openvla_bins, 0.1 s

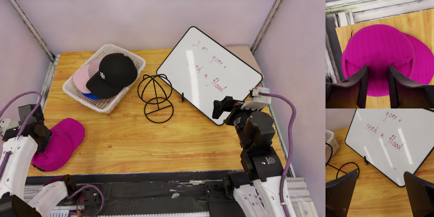R 233 -14 698, -6 -74 67, 97 13 22, 85. L -483 140 774, -63 25 73, 16 -88 45, 28. Camera 847, -1 -49 -87

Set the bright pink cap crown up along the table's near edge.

128 128 128 128 128 128 255 128 128 128 128 128 129 0
